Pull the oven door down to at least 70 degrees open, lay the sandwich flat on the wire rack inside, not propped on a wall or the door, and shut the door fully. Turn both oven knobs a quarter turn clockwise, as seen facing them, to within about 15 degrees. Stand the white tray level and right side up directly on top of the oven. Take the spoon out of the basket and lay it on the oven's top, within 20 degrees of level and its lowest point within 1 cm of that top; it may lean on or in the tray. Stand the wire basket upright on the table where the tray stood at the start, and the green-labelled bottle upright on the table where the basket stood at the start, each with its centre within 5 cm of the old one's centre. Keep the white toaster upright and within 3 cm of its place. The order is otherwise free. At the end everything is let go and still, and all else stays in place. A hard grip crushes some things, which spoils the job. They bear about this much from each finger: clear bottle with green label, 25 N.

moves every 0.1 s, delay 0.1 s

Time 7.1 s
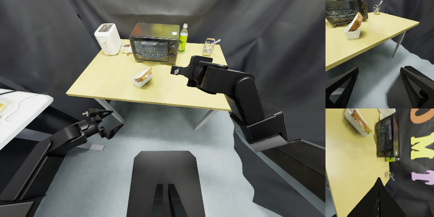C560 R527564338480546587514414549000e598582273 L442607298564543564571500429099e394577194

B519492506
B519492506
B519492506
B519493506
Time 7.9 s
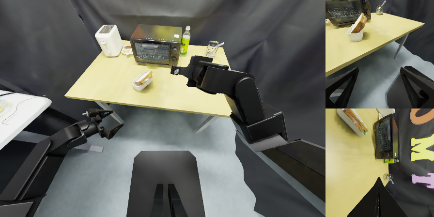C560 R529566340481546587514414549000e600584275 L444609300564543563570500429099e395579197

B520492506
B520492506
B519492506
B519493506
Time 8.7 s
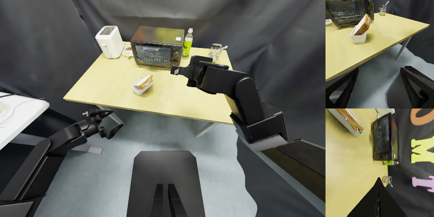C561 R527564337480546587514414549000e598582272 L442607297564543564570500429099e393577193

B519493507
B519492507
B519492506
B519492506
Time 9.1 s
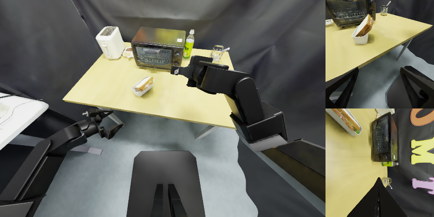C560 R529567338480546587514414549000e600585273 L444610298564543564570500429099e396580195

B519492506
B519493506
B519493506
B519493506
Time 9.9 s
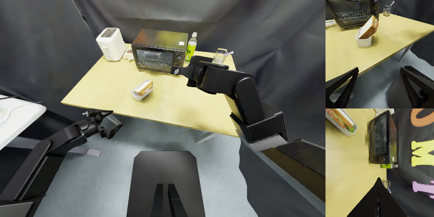C560 R528564337482546587515414548000e598582271 L443607299565543563569500428099e392577196

B520493506
B520493506
B519493506
B519493507
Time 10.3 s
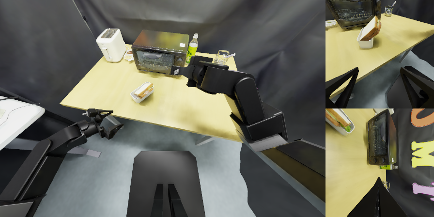C560 R526566345481546587514414549000e597585279 L441610305565543563570500429099e392580202

B519492507
B519492506
B519492506
B519492506
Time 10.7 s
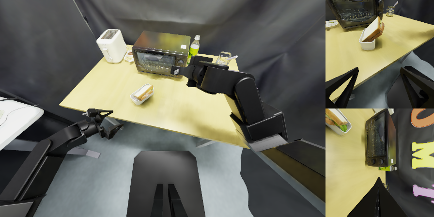C560 R528565341481546587514414548000e598583275 L443609302565543563570500429099e393579198

B519493506
B519493506
B519493507
B519493507
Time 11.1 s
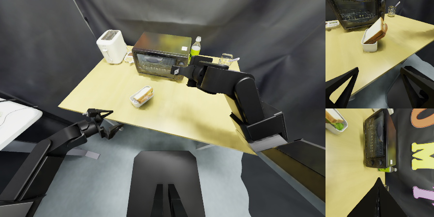C560 R529567341481546587514414548000e600585275 L444610302565543563570500428099e394581199

B519493507
B519492506
B519492506
B519492506
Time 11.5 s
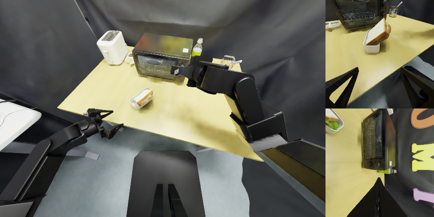C561 R528566341481546587514414548000e599584275 L443609302565543563570500428099e393579199

B519492506
B519493506
B519493506
B519493507
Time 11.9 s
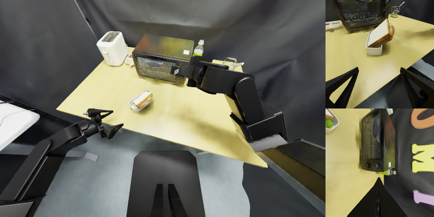C560 R527565340480546587514414549000e598583275 L442608300564543564571500429099e394578196

B519493507
B519492507
B519492506
B519492506
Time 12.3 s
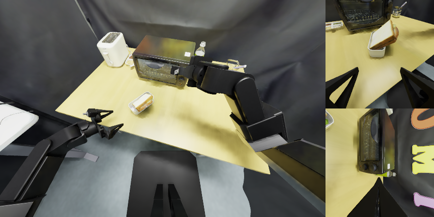C561 R527568339480546587514414549000e598587273 L442612299564543564570500429099e393582195

B519492506
B514494504
B510496503
B505497502
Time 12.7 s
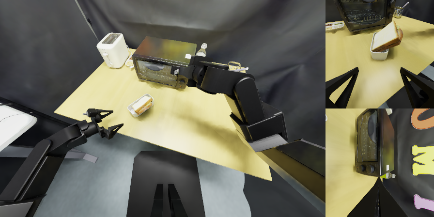C561 R528566340480546587514414549000e599584274 L443610300564543564570500429099e394580196

hold
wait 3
L504502504501501501500
L508504508
L517510518501502500500
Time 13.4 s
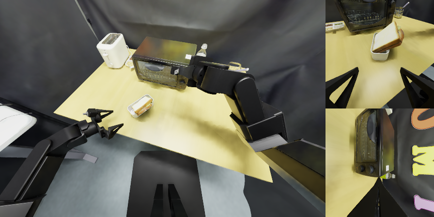C561 R528566339480546587514414549000e599584274 L443609300564543564570501429099e395582198

L526516524
L529519526
L528518523499501500500
L525517521
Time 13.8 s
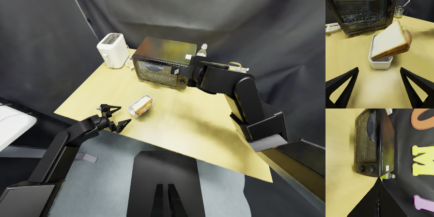C561 R528566339481546587514414549000e599584274 L451614308566542563569501427099e399588205

L523516521
L519513516
L515511512
L508507507500500500492
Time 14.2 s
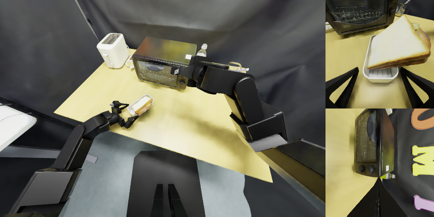C561 R528566339481546587514414549000e599584274 L459619315566542562568501427099e404593212

L505504504500500500492
L504503501499500500485
L504503501499500500485
L504502501500500499485
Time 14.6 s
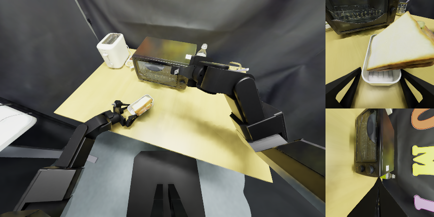C561 R528566339481546587514414549000e599584274 L459620316565543562569501427078e405594214

L504502501500501499485
L502502501500500500485
L501502501500500501485
L501502500500500500492
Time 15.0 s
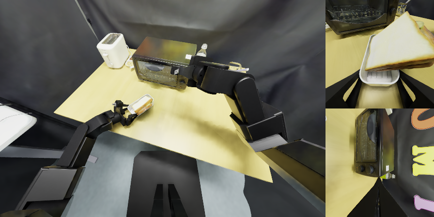C561 R528566339481546587514414549000e599584274 L460620316566542562569501427071e405594214

L501501499500500500492
L501502499499500500492
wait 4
L500494499
L500487499
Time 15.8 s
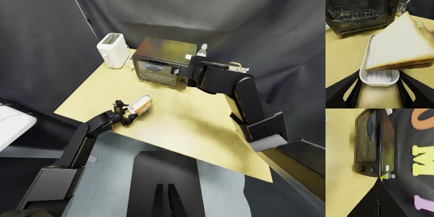C561 R528566339481546587514414549000e599584274 L460620316566542562569500427071e405594214

L500469499
L500452500
L497434505506501501490
L494423511508501501490
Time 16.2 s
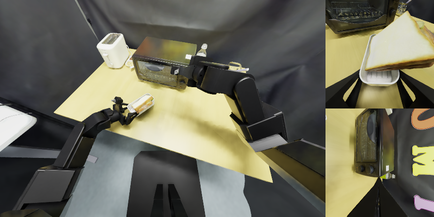C561 R528566339481546587514414549000e599584274 L461610315566547559569494428071e403593217

L488417522508500501490
L484419528508500501490
L479423537508500502490
L477427541507499502490
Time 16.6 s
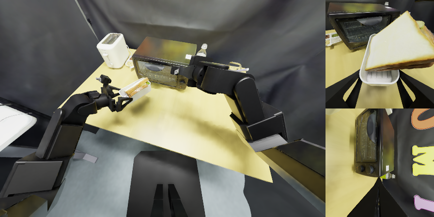C561 R528566339481546587514414549000e599584274 L456584325566545560569496428071e396587229

L482435550505499501490
L488447555503499501490
L502464563
L514475567
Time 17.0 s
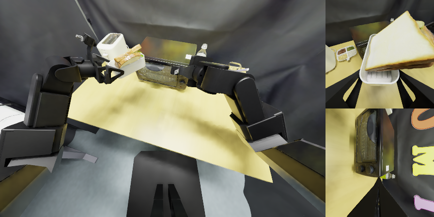C561 R528566339481546587514414549000e599584274 L452563345564544563569502428071e395580253

L528490567
L533498566
L532501565
L531500564
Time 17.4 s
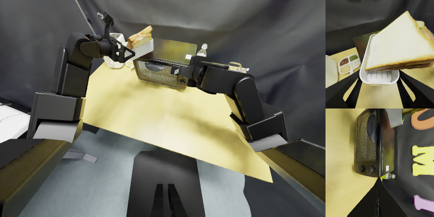C561 R528566339481546587514414549000e599584274 L465562371564543563569502428071e406574276

L525503555
L519508546
L507516528
L500518515
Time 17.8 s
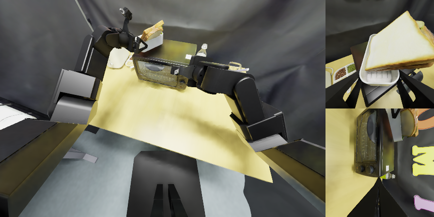C561 R528566339481546587514414549000e599584274 L475566389565543563569501428071e416569289

L496514506
L497510504
L499504502
L499502501
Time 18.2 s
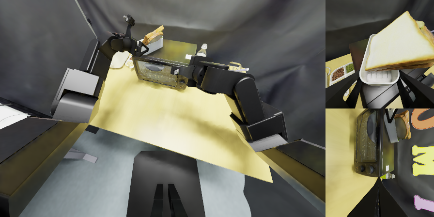C561 R528566339481546587514414549000e599584274 L474570391565542563570501428071e417568290

L499502500
L499502500
L499502500
hold
L499500501500499499531
L499500501500499499531
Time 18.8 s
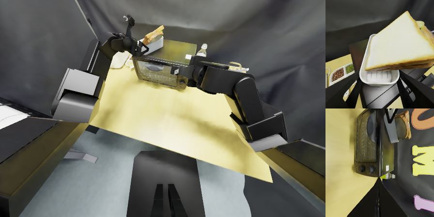C561 R528566339481546587514414549000e599584274 L474570391565542563570501428078e417568291

L499499500500500499522
L499499499500500500505
hold
hold
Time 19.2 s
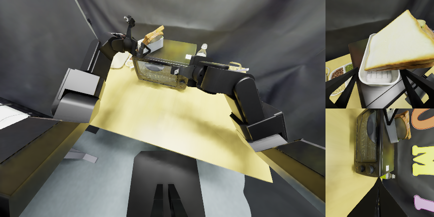C561 R528566339481546587514414549000e599584274 L475571391565543563570501428099e417569290

hold
L495496495
L491494492
L479486481
L468477473
L452475467503495500500
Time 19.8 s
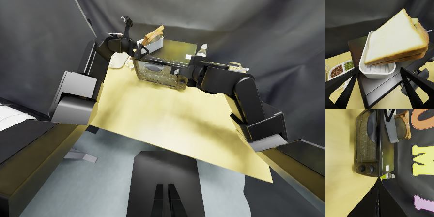C561 R528566339481546587514414549000e599584274 L469569385565545562569499428099e413571285

L445477465503492500500
L441486466502488501500
L440492471501485502500
R495500502499500501500 L442494472501485502500
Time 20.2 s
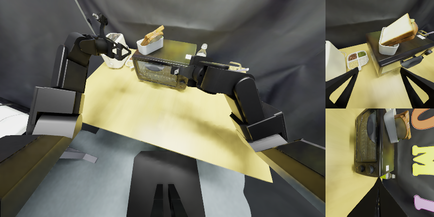C561 R528566339481546587514414549000e598584274 L445565373553545572581498442099e401575270

R491500504498500501500 L442495473501484501500
R477499510494499502500 L440495473500484501500
R464497515492499504500 L440495472500484502500
R450495522489499505500 L439495473500484502500
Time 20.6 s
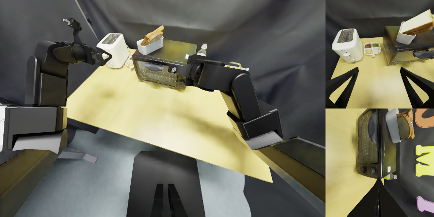C561 R522566342481551584516417554000e591584279 L421566363534547581593498462099e393577255

R444499524486499505500 L440496473500484502500
R441497528486499505500 L439497474500483502500
R442499527485499504500e455473538 L439497474500483503500
R451500524487499503500e466471533 L447496477500486502500
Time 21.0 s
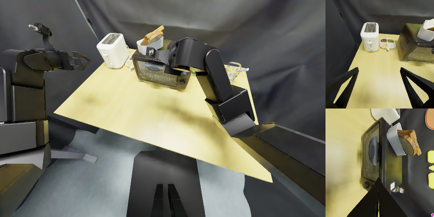C561 R500565350475565572522432570000e574579292 L396567353514549586599498485099e387576242

R461500521490499500500 L455495480500488502500
R472502512492500501500 L469495487500492502500
R478501507494500501500 L480496491500495502500
R488500503497499501500e500485510 L490496495500497501500
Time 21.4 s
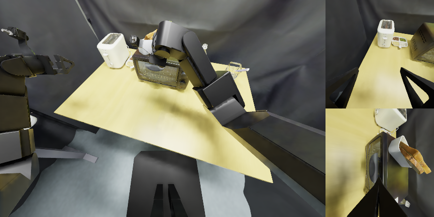C561 R490566356474572564522439576000e565572299 L384566348503550586600499497099e385575235

R493498502e505487509 L494497497
R501498502 L498497499
R502500501 L498497499
L498496499
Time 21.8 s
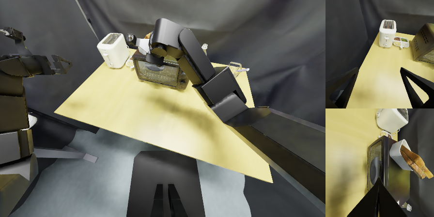C561 R488565356473572564522440577000e565570301 L383567348502550586600499498099e385575235

L498496499
L498497499
L499497499
hold
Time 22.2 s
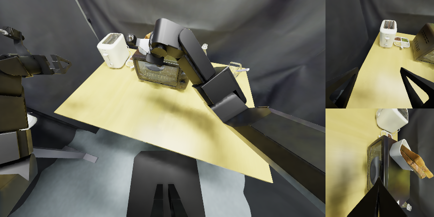C561 R488565356473572564522440577000e565570301 L382566347501550586600499499099e385575235

hold
hold
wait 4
R501502504498500500500
R501504508497500501500
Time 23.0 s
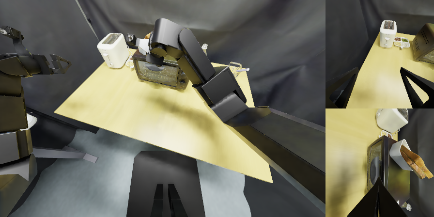C561 R488565356473573563522441578000e565569301 L382566347501550587600500499099e385575234

R502507513494501501500
R504510514492501502500e510483509
R504510516492501502500e512479510
R510510519495501499500
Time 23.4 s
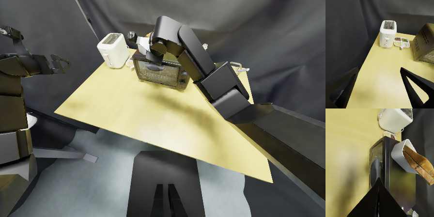C561 R488568361471577557523448582000e566565303 L382566347501550587600500499099e385575234

R505514515493501501500
R502515512492501501500
R502512511494501501500e504487506
R500510509495501501500e505486506
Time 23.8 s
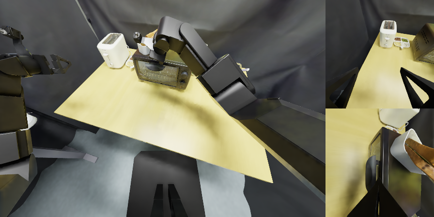C561 R489572366469581550525456586000e568561306 L382566347501550587600500499099e385575234

R503512507497500499500
R503516506496501501500
R503516503497500500500
R502517501e504499500
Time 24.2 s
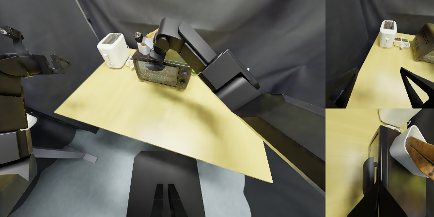C561 R489575369469582548525458587000e569558307 L382566347501550587600500499099e385575234

R502517500e505499500
R503516500
R502511501
R501511500
